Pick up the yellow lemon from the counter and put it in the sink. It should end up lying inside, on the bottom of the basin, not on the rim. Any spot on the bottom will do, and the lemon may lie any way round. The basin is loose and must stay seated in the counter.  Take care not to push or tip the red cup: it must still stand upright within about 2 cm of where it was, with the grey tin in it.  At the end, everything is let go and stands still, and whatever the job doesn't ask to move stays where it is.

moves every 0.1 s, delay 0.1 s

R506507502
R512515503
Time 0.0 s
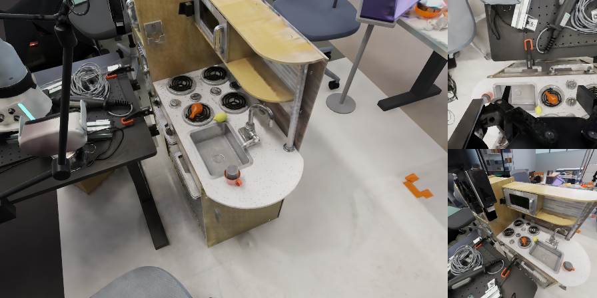C552 R422626454498598481466517592087e315523431

R521526506502501498500
R528534507504501496500
R529537506504502495500
R530539504505503495500
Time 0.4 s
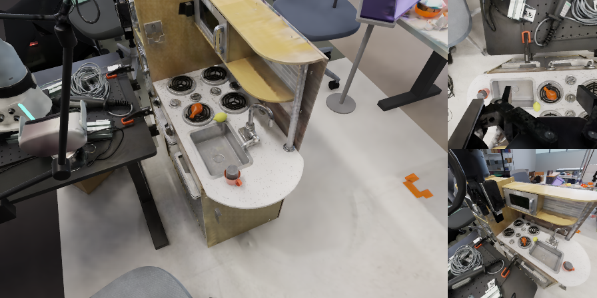C552 R427632456500599483465516592087e320522433

R531539503506503494500
R532540504506503493500
R525531502505503494500
R524531503505503494500
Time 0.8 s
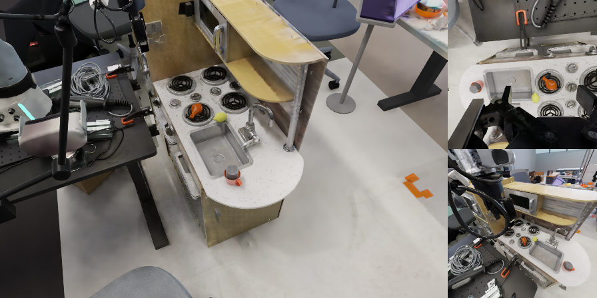C552 R435643459506599489468512594087e332520435

R526532504506503493500
R529536505507503492500
R522530502505503494500
R523533503506503495500
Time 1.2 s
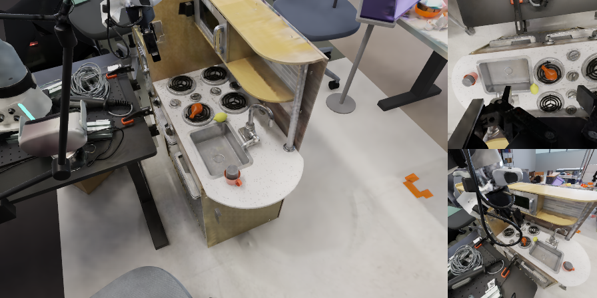C552 R443652461513599495470509595087e342521438

R526534504506503494500
R530537505507503493500
R525531503506503495500
R526533504506503495500
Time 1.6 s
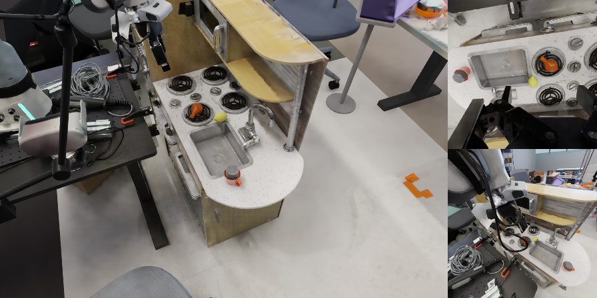C552 R449662463519598500473505596087e353523440

R530534504506502494500
R533537505507502492500
R527531504505501494500
R528534505505501494500
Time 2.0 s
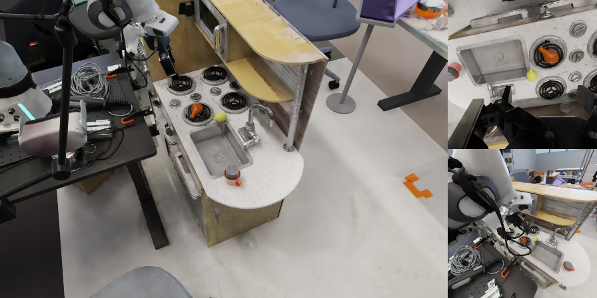C552 R456671464526596506476500597087e366527443

R530535506506501494500
R533538507507501493500
R527532505506501494500
R528535505505501494500
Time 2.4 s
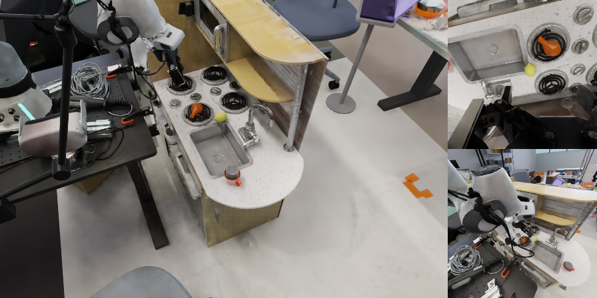C552 R462680466531594511477496597087e379534443

R529537507505501494500
R531540509505501494500
R526533507504500496500
R527535507503500497500
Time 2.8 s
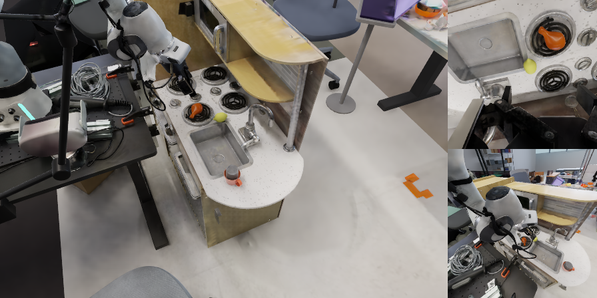C552 R469690468536592515478493597087e391543442

R528536507502499498500
R531539508
R526532507
R524532507
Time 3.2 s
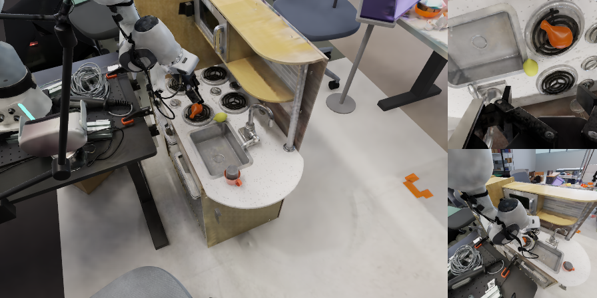C552 R475700470537592516479491597087e400553442

R521530507
R520528507
R518525506
R516521505
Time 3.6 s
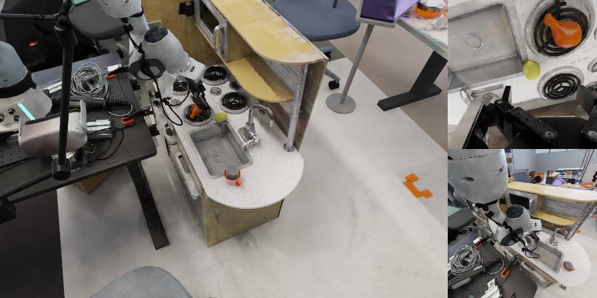C552 R480709472537591517479490597087e405561442

R513517503499499497500
R511514501499499498500
R509512500
R509511500
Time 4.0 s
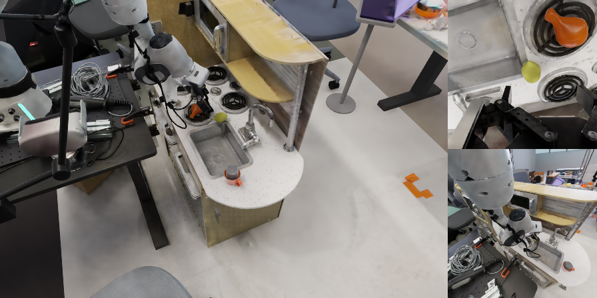C552 R482714473537591518479489597087e408566443

R509510500498499498500
R508511500498498498500
R507509500498498498500
R505506499
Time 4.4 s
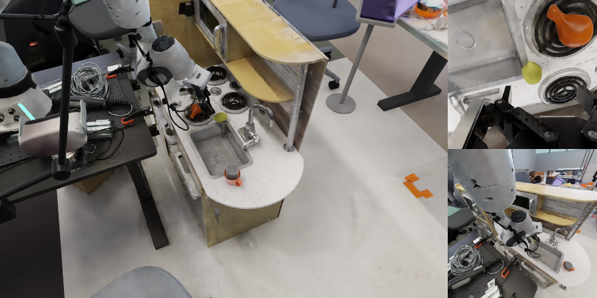C552 R484716474537591518479490597087e409569443

R504503498
R504502498
R503501498
R503501498
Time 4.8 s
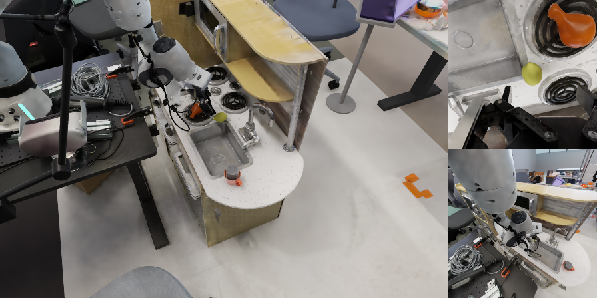C552 R484717474538591518479490597087e410570444

R502501498
hold
hold
hold
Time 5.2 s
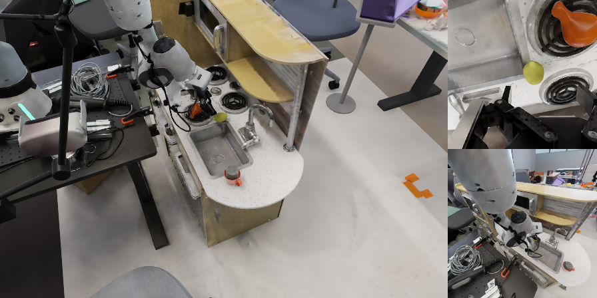C552 R485717473539591517477491597087e410571444

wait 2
R503506500
R506513499
R511523500
R513530501
R513530502
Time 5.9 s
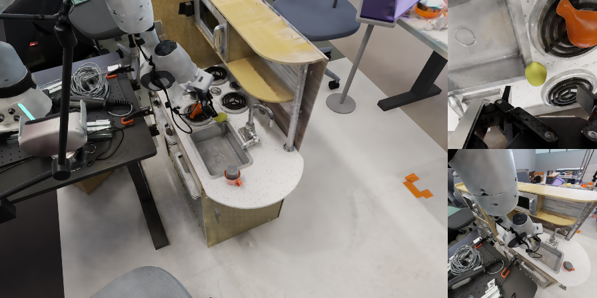C552 R487720473539591517477492597087e411574445

R513528504
R512524504
R511519504
R509516504
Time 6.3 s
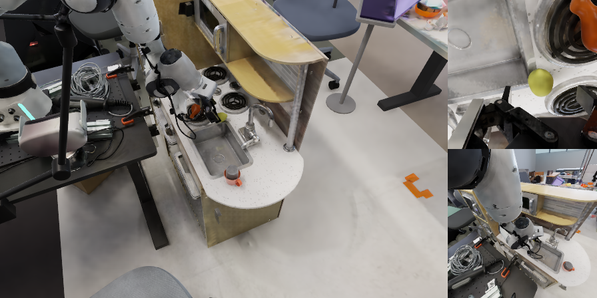C552 R490728474539590517478492597087e413582445

R507513503
R506511503
R505511502
R504511502
